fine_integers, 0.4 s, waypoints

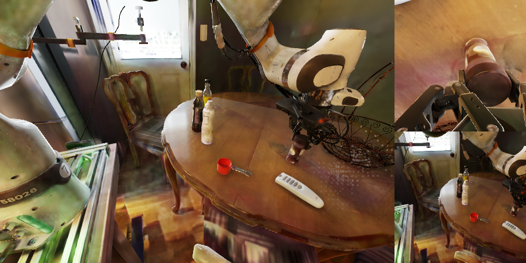R 771 -73 95, 15 -1 -99, 9 100 0, 50. Camera 255 -316 412, 31 78 -55, 93 -37 1
77112,-7341,9499,1337,29922,-77,4999

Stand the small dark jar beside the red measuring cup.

76789,-7343,11706,1344,29998,-48,946
